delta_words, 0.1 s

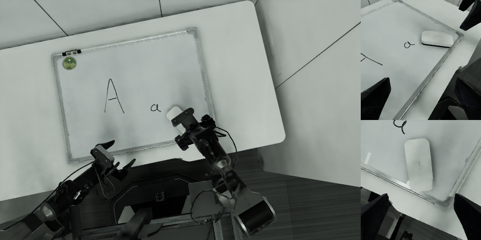R 36 1220 91, -14 97 20, 80 -1 60, 92. L -206 1196 12, 55 63 55, 76 -10 -65, 91. Camera 1363, 0 99 10, 100 0 0

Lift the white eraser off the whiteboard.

R left 15 down 16 away 16 tipnear 1 ccw 3 tipright 1 close 1 L right 33 down 9 away 12 tipaway 3 close 1
